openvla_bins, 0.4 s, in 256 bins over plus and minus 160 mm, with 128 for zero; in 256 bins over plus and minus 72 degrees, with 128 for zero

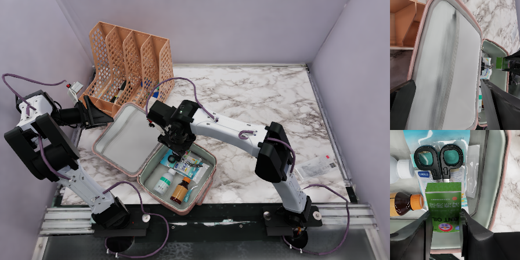R -49 75 799, -19 36 91, 54 -74 40, 28. L -330 -37 814, 77 -21 60, 58 -14 -80, 79. Camera 854, 0 -49 -87

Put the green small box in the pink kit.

132 148 159 127 133 131 0 128 128 128 128 128 128 226
